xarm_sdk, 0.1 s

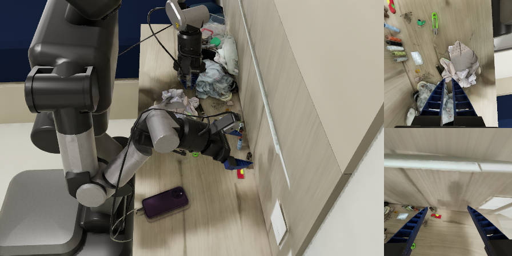R 444 -216 261, 83 13 -54, 15 -99 -1, 102. L 305 187 143, -3 -19 -98, -98 19 -1, 16. Camera 255 -863 1149, 4 64 -77, 100 -6 0
right.set_servo_cartesian([444.2, -216.3, 260.5, -179.2, -57.2, 8.2])
right.set_gripper_position(850)
left.set_servo_cartesian([305.2, 186.5, 142.6, -179.7, -11.3, -100.9])
left.set_gripper_position(133)

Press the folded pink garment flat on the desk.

left.set_servo_cartesian([309.1, 188.1, 143.7, -179.9, -10.4, -100.8])
left.set_gripper_position(135)
